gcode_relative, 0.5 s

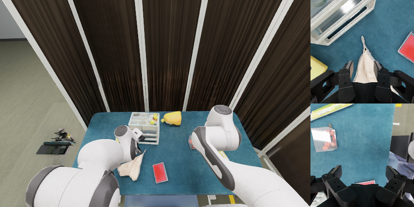R 326 -245 307, 0 0 -100, -100 -1 0, 85. L 412 165 135, 17 -13 -98, -69 -72 -2, 40. Camera -62 26 1079, 70 0 -72, -1 -100 -2

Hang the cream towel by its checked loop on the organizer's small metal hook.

T2 G91 G1 X9.1 Y-11.5 Z-31.7 A-1.1 B-0.7 C6.8 S40.2
